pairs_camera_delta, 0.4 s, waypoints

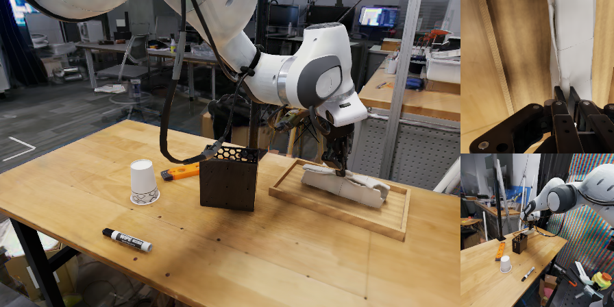R 270 41 742, 28 82 50, 60 -56 58, 9. Camera 466, 2 -89 -46

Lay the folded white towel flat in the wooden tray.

position x=+0 y=+33 z=+9 rotation rx=+1.2 ry=+1.2 rz=+1.2 grip=-9
